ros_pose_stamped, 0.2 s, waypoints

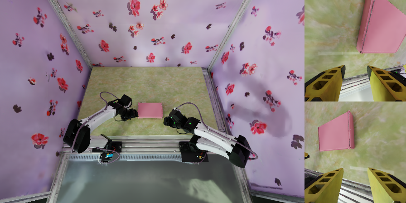R 163 -133 81, 42 36 -83, -3 -91 -41, 50. L 201 129 72, 10 -37 -93, 16 -91 38, 49. Camera -165 -5 951, 50 -1 -87, 0 -100 1
right_pose: {position: {x: 0.1630, y: -0.1331, z: 0.0808}, orientation: {x: -0.956, y: 0.057, z: -0.206, w: 0.202}}
right_gripper: {position: 0.0502}
left_pose: {position: {x: 0.2011, y: 0.1289, z: 0.0723}, orientation: {x: 0.977, y: 0.090, z: 0.031, w: 0.191}}
left_gripper: {position: 0.0489}

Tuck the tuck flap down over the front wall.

right_pose: {position: {x: 0.1611, y: -0.1322, z: 0.0808}, orientation: {x: -0.957, y: 0.052, z: -0.201, w: 0.204}}
left_pose: {position: {x: 0.2066, y: 0.1345, z: 0.0906}, orientation: {x: 0.973, y: 0.047, z: 0.087, w: 0.209}}
left_gripper: {position: 0.0496}
